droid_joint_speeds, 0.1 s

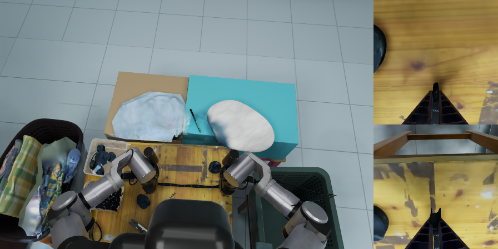R joints -42 -44 50 -93 -58 74 47, 339 -151 33, 1 10 -100, -100 -2 -1, 8. L joints -38 36 -45 -92 50 81 -48, 338 128 23, 0 -8 -100, 100 0 0, 9. Camera 45 -21 1286, 42 2 -91, 6 -100 0

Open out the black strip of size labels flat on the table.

[0.00, 0.03, 0.01, 0.09, 0.00, -0.05, -0.05, 1.00, -0.03, -0.02, -0.06, 0.01, -0.05, 0.00, 0.01, 1.00]
